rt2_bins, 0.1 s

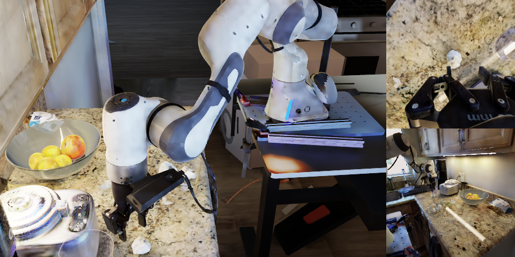R 534 524 93, 0 1 -100, 72 69 1, 59. Camera 468 1233 796, -10 -85 -51, -99 11 0

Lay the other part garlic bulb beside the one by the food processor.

0 123 118 130 126 128 128 84
